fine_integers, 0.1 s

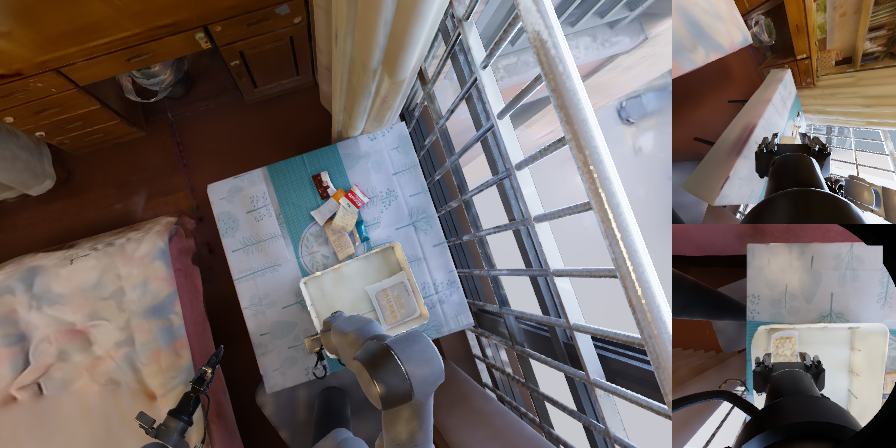R 244 -241 48, -11 3 -99, 95 -28 -11, 64. L 416 48 156, 38 -82 -43, 18 -39 90, 46. Camera 413 -333 1361, 7 -6 -100, -62 -79 1
24412,-24061,4789,-24450,-18302,1087,6421,41605,4801,15649,19761,4380,2721,4585

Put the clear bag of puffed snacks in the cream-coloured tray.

23839,-23925,3401,-24456,-18314,1173,5952,41600,4779,15651,19743,4366,2729,4600
